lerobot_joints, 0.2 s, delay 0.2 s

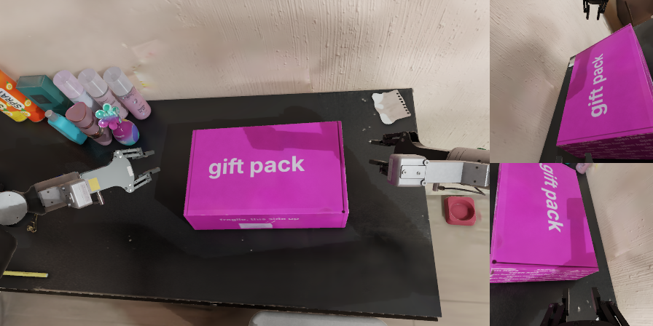R joints 58 69 -65 -107 28 8 38, 476 -124 177, 44 69 -58, 85 -11 52, 29. L joints -72 86 93 -84 -42 -37 -43, 461 334 177, 52 -74 -42, -78 -22 -58, 30. Camera 158 -18 838, 40 20 -89, 7 -98 -19
{"right_j1.pos": 57.7, "right_j2.pos": 69.3, "right_j3.pos": -64.7, "right_j4.pos": -107.0, "right_j5.pos": 28.1, "right_j6.pos": 8.0, "right_j7.pos": 37.7, "right_grip.pos": 41, "left_j1.pos": -72.4, "left_j2.pos": 86.4, "left_j3.pos": 92.9, "left_j4.pos": -84.0, "left_j5.pos": -41.7, "left_j6.pos": -36.6, "left_j7.pos": -42.7, "left_grip.pos": 42}

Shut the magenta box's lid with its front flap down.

{"done": true}
